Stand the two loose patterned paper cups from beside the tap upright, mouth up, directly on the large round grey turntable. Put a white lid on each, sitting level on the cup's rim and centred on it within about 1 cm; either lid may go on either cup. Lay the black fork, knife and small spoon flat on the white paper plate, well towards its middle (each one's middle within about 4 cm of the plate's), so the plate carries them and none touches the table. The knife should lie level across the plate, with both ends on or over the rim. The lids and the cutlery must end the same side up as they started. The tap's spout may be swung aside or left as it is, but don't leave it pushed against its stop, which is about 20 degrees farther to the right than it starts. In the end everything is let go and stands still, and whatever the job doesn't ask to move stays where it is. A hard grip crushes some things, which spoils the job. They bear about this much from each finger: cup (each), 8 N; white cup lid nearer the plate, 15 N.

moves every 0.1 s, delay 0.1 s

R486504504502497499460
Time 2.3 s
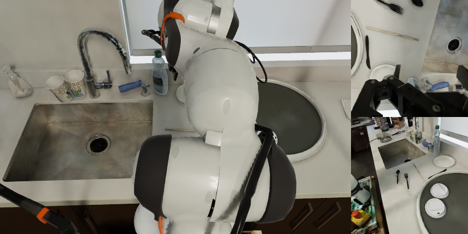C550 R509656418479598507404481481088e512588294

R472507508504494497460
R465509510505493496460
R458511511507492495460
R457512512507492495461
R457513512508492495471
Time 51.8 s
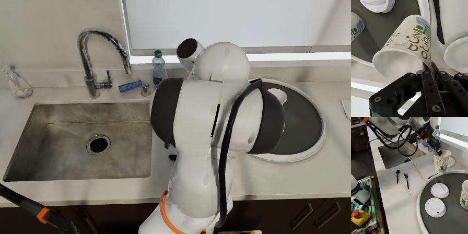C550 R543695452538584539408530524007e516589324

R546493532502505496500
R548494533502505497500
R549495535502505498500
R554495537502505499500
R547494534502504497500
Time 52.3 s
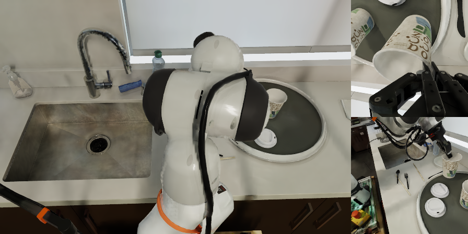C550 R556695458538585537409527530007e512590332

R537509532502503498500
R526524530502502500500
R521532528502502502500
R519529525
R517521522501501497500
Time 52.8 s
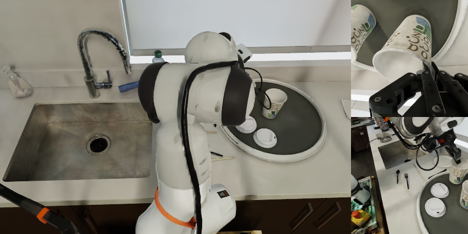C550 R565702462534587536408522533007e509594342

R514512520501500496500
R511506519502500497500
R510502517502500497500
R510501515502500497500
R510501514501500497500
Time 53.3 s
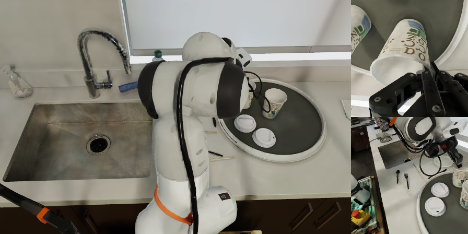C550 R566707464534587536409523534007e508596347

R510501513501501497500
R510501513501501497521
R510501513501501497521
R509501513501501497518
R507499511501500498509
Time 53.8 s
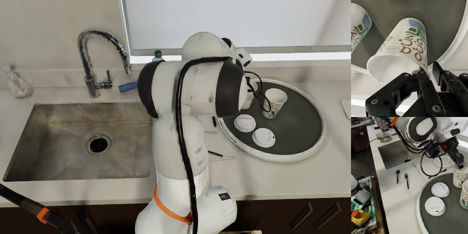C550 R568707465536586536409524534023e507597349

R504498508
R501497504
R499497501
R498497498
R498498497
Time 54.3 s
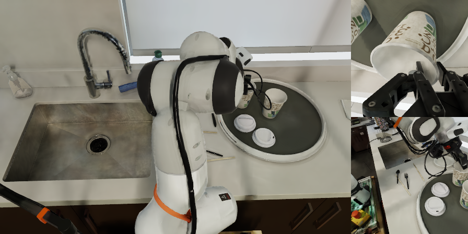C550 R569708468537585536409525534027e507599351

R498498497
R498498497
R496494495
R494490493
R488475487
R481462479
R483468478
R485479478499502502500
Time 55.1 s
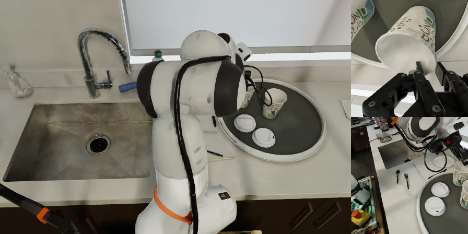C550 R568701469538584538409526533027e507597348

R491493480499502502500
R496502483498503502500
R497506486498503501500
R497506489498502501500
R497503491
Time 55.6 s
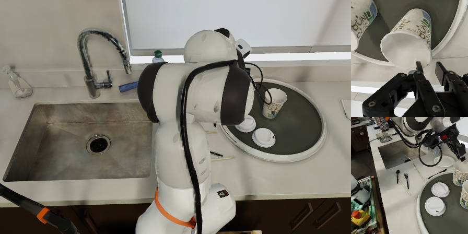C550 R565697465537585538409524534027e509594342

R498501494
R499498496
R500498499
hold
hold
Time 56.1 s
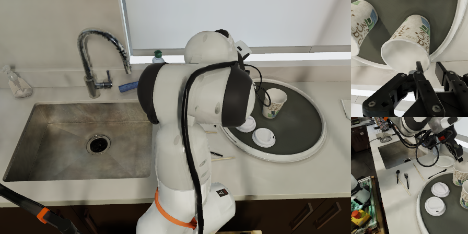C550 R565697463536586537409524534027e509593340

hold
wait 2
R504499486497499502500
R507498472495497504500
R508496468495496505500
R509495459493495508500
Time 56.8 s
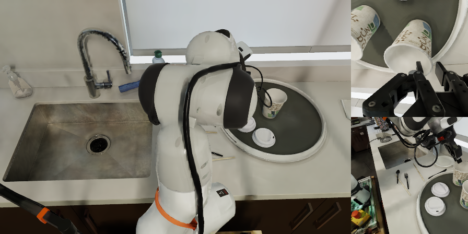C550 R566698460536587534409524534027e510592338

R509496454492494511500
R507497454491494512500
R507504456489495514540
R506510459486496516540
R506518465484496518540
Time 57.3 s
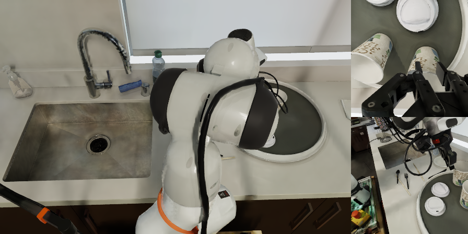C550 R570698443523595523405516528034e516590329

R508521473483496517540
R509514487488497511535
R513515495491496505526
R513516499493495502518
R513517498494495502509
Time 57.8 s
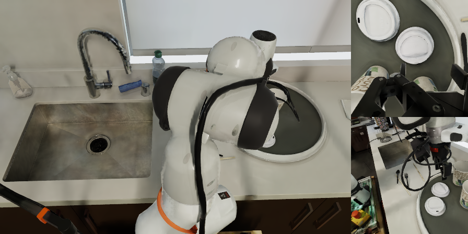C550 R570704432504600507403502524078e516590330

R514516499495495501500
R514513500497496501500
R513510502498496501500
R512508502498496501500
R511508502498497501500
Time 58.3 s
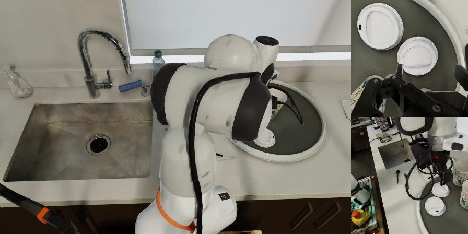C550 R571710428501600502402501519083e515591334

R511508503498497501500
R511507504498497500500
R510505506
R509503508
R508501509
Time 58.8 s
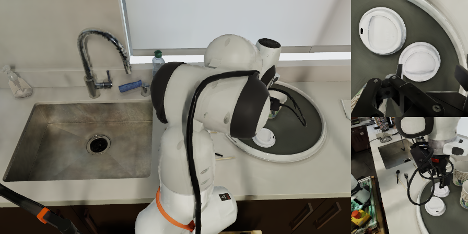C550 R572712426500600500401500517083e515592336

R508501509
R508501509
R507501508
R506502505
R503501503
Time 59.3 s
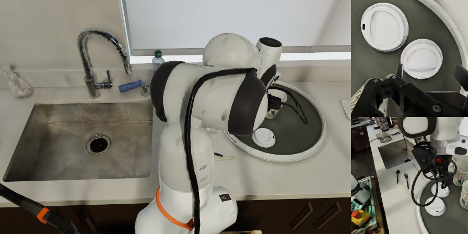C550 R573712428500600500401500516083e514593338

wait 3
R499498499
R499499499
R499499499
R498499499
R498499499
R498499499
R498499499
R498499499
R498499499
R498499499
R498500499
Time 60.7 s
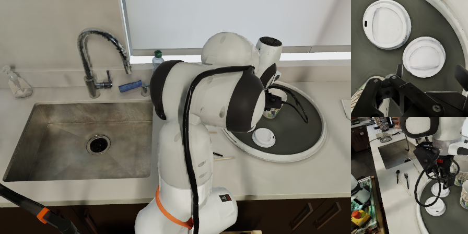C550 R574712429501600499401501516083e514593340

R499500498
R499501498
R499501498
R499501499
hold
hold
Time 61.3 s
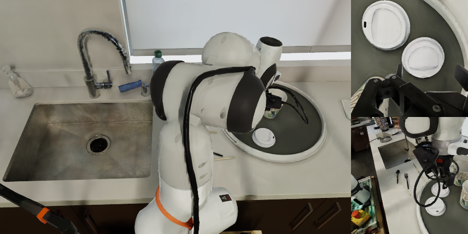C550 R574712428500600499401500516083e514593340

hold
R500515502
R499530503
R500537505
R505539505
R509536505
R510531505
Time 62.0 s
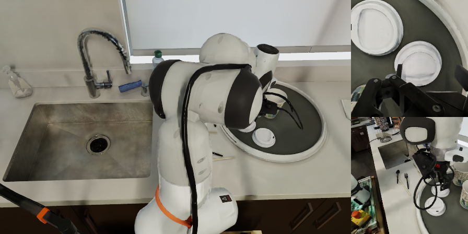C550 R571719428498600500401498515083e513594343

R511526505
R510524505
R510524505
R510529502
R510535500
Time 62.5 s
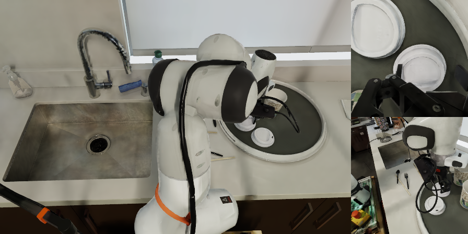C550 R571724429498600501401498516083e512596347

R511534498498500497500
R511534496497500497500
R512525494496500497500
R512515493496501497500
R512493492495501497500
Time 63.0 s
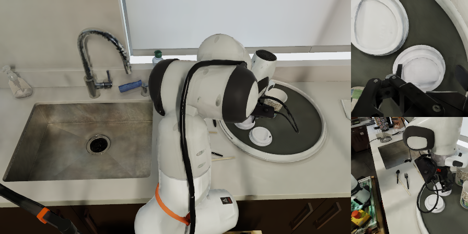C550 R570724431497600504401497515083e513596346

R512472492495501497500
R514451490496501497500
R514432493498502498500
R515421493
R516418492500503500500
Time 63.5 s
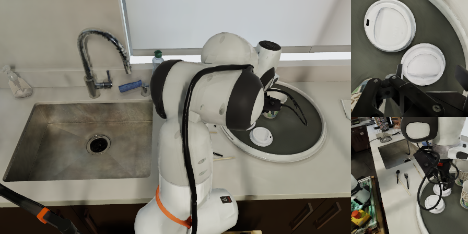C550 R574713429500600500401500513083e514594341

R518428509500504499500
R518438526499504499500
R516462541498503498500
R514483551496503497500
R513500554495503496500
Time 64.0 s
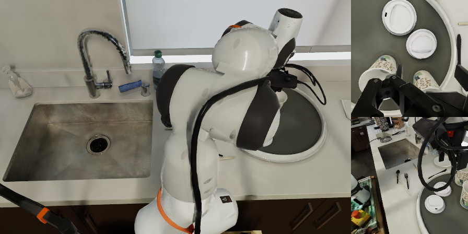C550 R578687433496600504401496514083e517591332

R513510545494501496500
R514513541495500496500
R514511536496500497500
R514507532497500497500
R512504529497500498500
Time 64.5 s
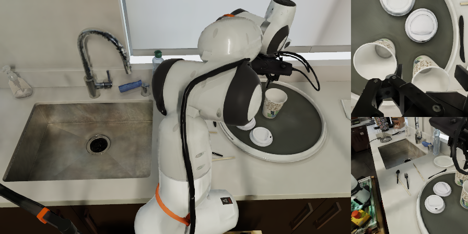C550 R579688446498600502401498516083e514596346

R510503525497500498500
R509503523497500498500
R508504521498500498500
R508505520
R507506520
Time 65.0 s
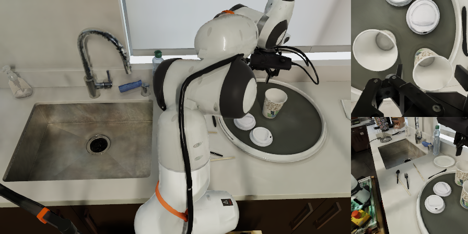C550 R580687452499600502401499516083e514600352

R507506519
R507506516
R507506513
R506506511
R505505510
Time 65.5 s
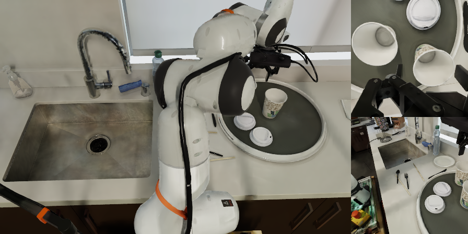C550 R580687454499600502401499516083e514602355

R505504509
R504503507
R502502504
hold
hold
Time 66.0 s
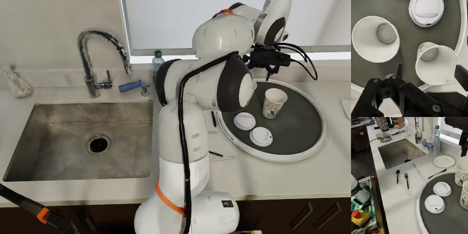C550 R582689457500600500401500516083e514604359

R499497499
R499497498
R499498498
R498499498
R498499498
R498499498
R498499498
R498499498
R498499498
R498500498
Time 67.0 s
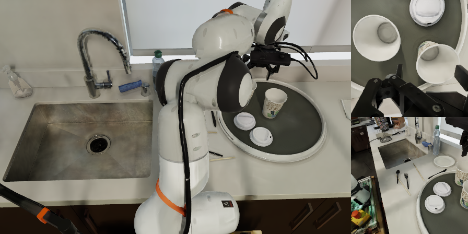C550 R582689457501600500401501516083e514604359

R498500498
R498501498
R498502498
R499502499
hold
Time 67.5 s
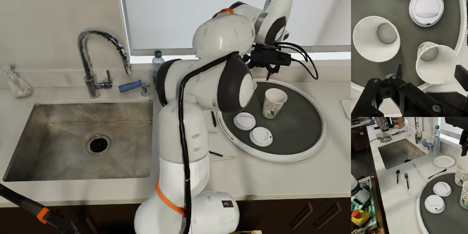C550 R582689457500600500401500516083e514604358

hold
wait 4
R498505493500495498505
R496509486499489496505
R494515478499483493500
R492518472500479491500
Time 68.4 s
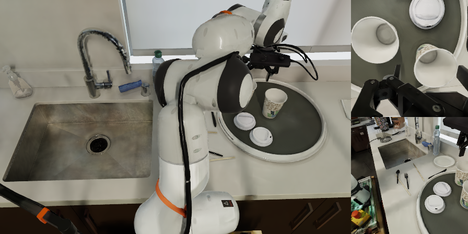C550 R581690455501600499401501510088e514603357

R490520468501477491500
R489521465501476491500
R489522464502476491500
R490522464503476491500
R491523465503477492500
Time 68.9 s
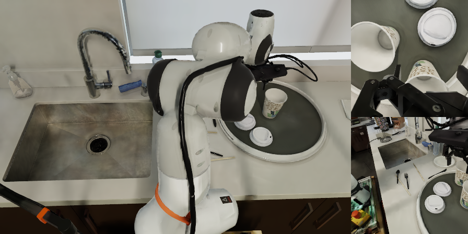C550 R578699446514599501403514482088e512596346

R492522467503479493500
R495518473503483495500
R498514478503486497500
R501511482502488498500
R504508485502490498500
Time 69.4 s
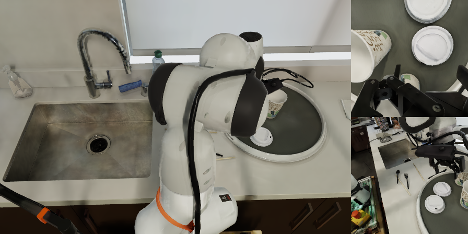C550 R574707436519598508411521460088e514592336

R506506488501492498500
R507505490501494498500
R507504491501495498500
R508504492501495498500
R509504492501495498500
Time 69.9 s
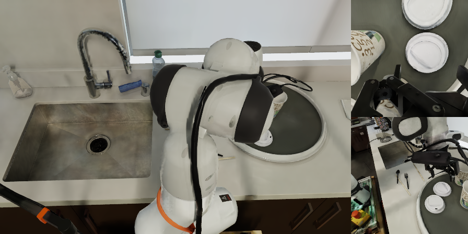C550 R572711432519598511415522452088e515591332

R509503493501496498500
R510500495501497498500
R510498496
R511496498
R511496498
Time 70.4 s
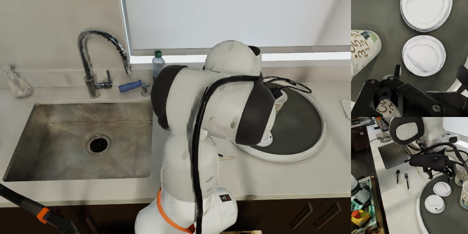C550 R572713431519598512417522449088e515591332

R512496499
R512497498
R510497499
R507498499
R503498500
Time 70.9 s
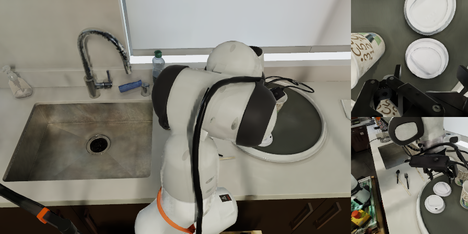C550 R574712430520597512417523449088e516590331

hold
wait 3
R504507495
R508514489
R509524487
R509530486
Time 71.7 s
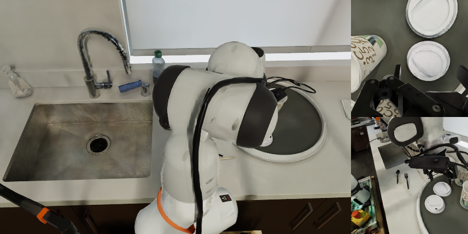C550 R576713429520597513418524448088e516590331

R507532489
R505526494
R504523498
R503520501
R502518502
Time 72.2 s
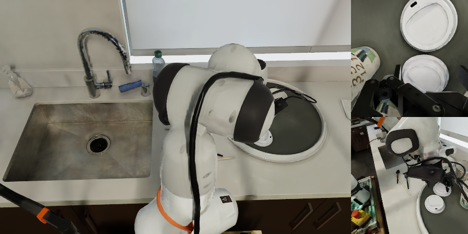C550 R577720425520597513418524448088e516591334

R501517502
R501516502
R501514502
R501512502
R501510502
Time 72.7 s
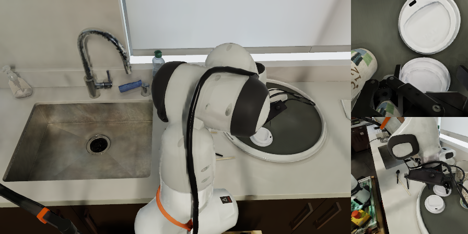C550 R578724425520597513418524448088e515592337

R501510502
R500509502
R500510502
R500510501
R501510501
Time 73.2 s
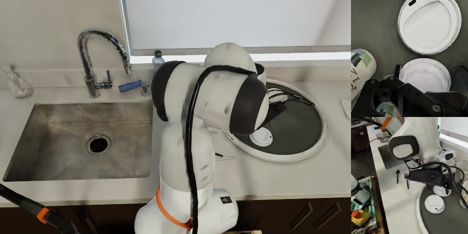C550 R578724425520597513418524448088e515593338

R501510501
R501510501
R500510501
R500511502
R500511502
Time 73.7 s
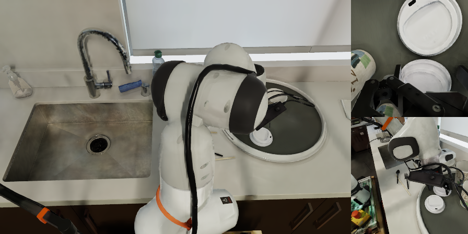C550 R578725425520597513418524448088e515593339

R500511501
R500510501
R500509501
R500508501
R500507501
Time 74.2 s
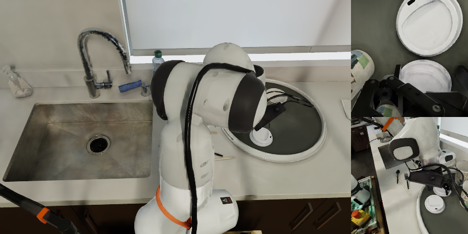C550 R578726425520597513418524448088e514593340

R501507501
R501505501
R501503501
R502503500
R502503500
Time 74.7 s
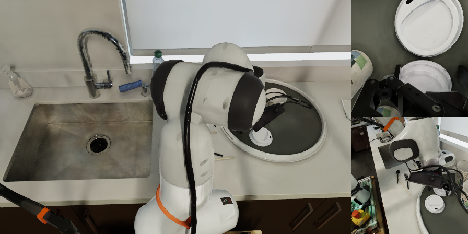C550 R577727426520597513418524449088e514594341

R502499500
R502495500
R502495500
R502495500
R499495502
R497495505
R495496507
R494496509
R493496510
R495497508
